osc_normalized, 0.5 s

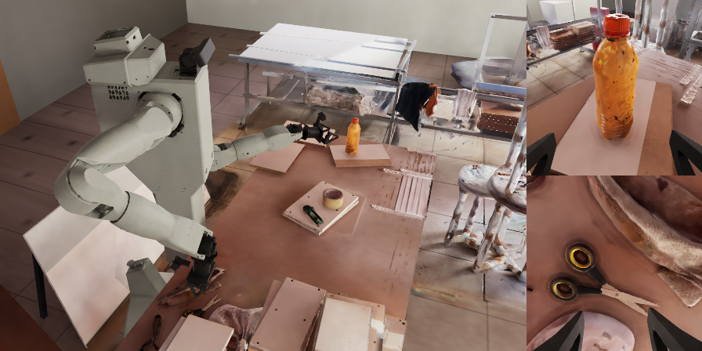R 197 -474 99, -17 2 -99, 11 99 0, 49. L 640 558 161, 87 44 -21, 45 -89 0, 89. Camera 550 -1527 1307, -10 82 -56, 99 12 0

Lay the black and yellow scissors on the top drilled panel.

[-0.119, -0.145, -0.132, 0.011, 0.003, 0.006, -0.10, 0.000, 0.000, 0.000, 0.000, 0.000, 0.000, -1.00]
